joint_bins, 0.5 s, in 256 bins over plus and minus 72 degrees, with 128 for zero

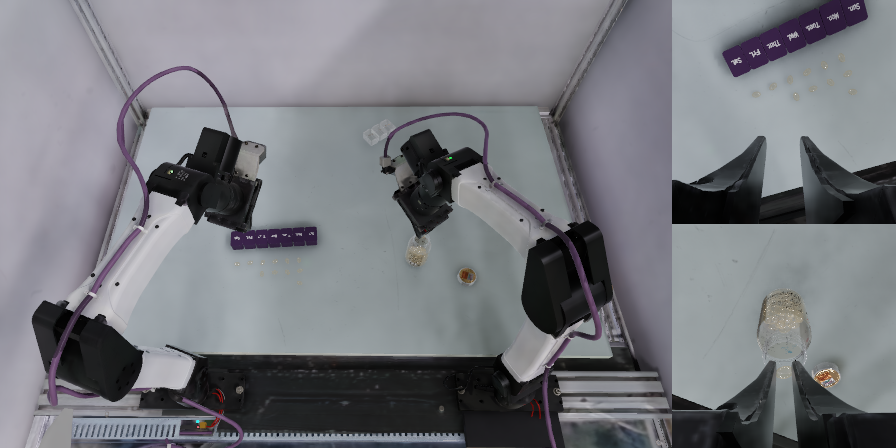R joints 27 98 79 -55 -2 -8, 307 -148 117, 24 15 -96, 58 -82 1, 12. L joints -20 77 74 -58 -1 0, 281 209 197, 46 -16 -87, -33 -94 0, 24. Camera -177 14 963, 51 2 -86, 1 -100 -1

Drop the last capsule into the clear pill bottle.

128 128 128 128 128 128 1 128 128 128 128 128 128 74
